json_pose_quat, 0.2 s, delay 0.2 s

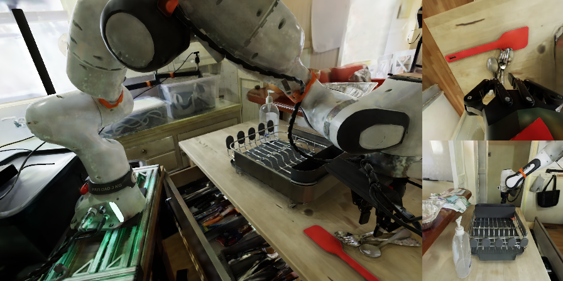R 652 -234 55, 0 -1 -100, -9 100 -1, 32. Camera 274 -554 494, 6 90 -43, 99 -12 -11
{"arm": {"position": [0.652, -0.234, 0.055], "rotation": [0.003, 0.044, -0.999, 0.004], "gripper": 0.032}}

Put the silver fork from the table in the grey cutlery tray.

{"arm": {"position": [0.656, -0.230, 0.052], "rotation": [0.002, 0.041, -0.999, -0.003]}}
